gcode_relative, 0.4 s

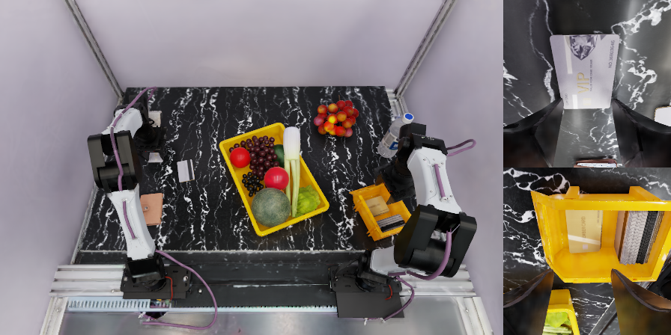R 229 -377 126, 6 -23 -97, -95 -31 2, 61. L 431 380 15, 18 0 -98, -1 -100 0, 53. Camera -172 14 963, 50 1 -86, 0 -100 -1

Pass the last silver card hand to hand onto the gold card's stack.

T1 G91 G1 X0.9 Y-0.3 Z-0.7 A0.0 B-0.1 C-0.1 S62.3
T2 G91 G1 X0.1 Y0.2 Z5.7 A-0.3 B0.0 C0.1 S45.9
